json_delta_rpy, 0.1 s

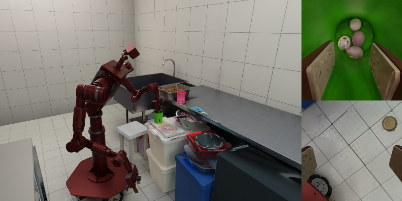R 429 -398 -139, 33 2 -94, 0 -100 -3, 74. L 512 345 108, 8 -3 -100, -43 -90 -1, 32. Base. Head 32 58. Camera 651 -1479 908, -11 93 -34, 99 12 0

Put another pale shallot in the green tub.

{"left": {"position": {"x": 0.0, "y": 0.5, "z": 19.9}, "grip": 0.42}}
